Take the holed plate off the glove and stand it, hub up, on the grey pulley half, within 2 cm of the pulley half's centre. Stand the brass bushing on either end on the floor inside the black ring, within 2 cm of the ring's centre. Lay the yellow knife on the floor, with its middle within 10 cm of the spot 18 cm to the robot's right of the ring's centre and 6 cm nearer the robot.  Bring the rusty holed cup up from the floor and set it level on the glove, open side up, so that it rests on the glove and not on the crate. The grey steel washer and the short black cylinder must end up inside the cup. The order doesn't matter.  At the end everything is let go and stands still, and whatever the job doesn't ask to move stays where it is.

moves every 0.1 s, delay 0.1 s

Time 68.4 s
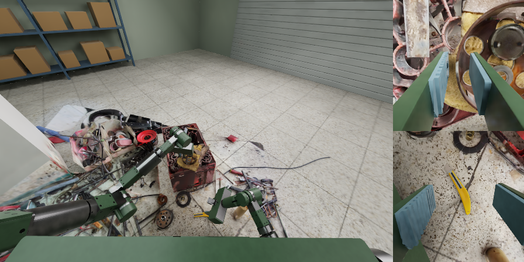C543 R518706312462591517541500591060e584655226 L478678378504597524599500484021e426630297 E500543

L500482500
L500464500
L497460483501500500540
L494463463500500500540
L492467455499500500540e489509493
L492466456500500500528e489506496
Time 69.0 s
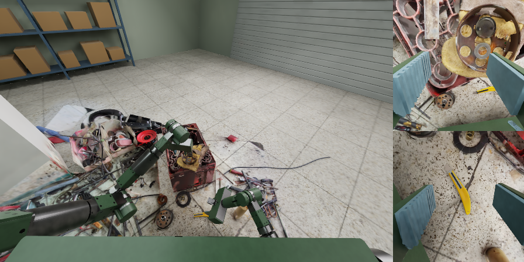C543 R520705313462591518544500590060e583654226 L479656369505597524598499482072e427629300 E500543

L495481476500501501513
L499496494
hold
hold
hold
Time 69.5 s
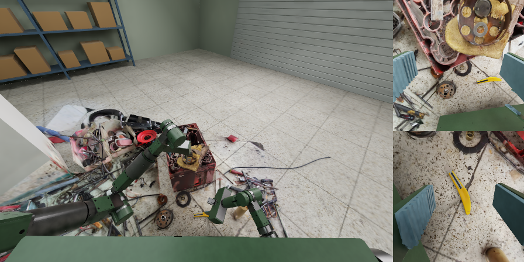C543 R518706312462591517541500591060e584655226 L475653360504597525599500483085e424632296 E500543

hold
hold
hold
hold
hold
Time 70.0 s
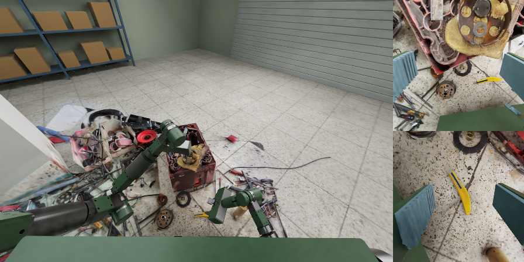C543 R518706312462591517541500591060e584655226 L475653360504597525599500483085e424632296 E500543

hold
hold
hold
hold
hold
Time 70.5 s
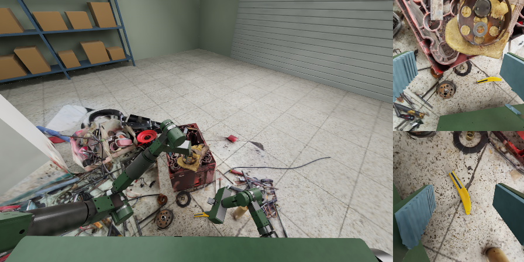C543 R518706312462591517541500591060e584655226 L475653360504597524599500483085e424632296 E500543

done
